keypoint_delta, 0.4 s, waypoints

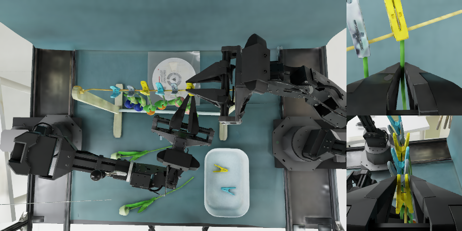R 24 499 113, -95 32 4, 6 6 100, 13. L 21 581 100, 24 -19 95, 97 4 -24, 2. Camera 975, -3 99 10, 100 3 0

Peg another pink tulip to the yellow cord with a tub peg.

R503503500500501504500501495 L500500500496500501504501499
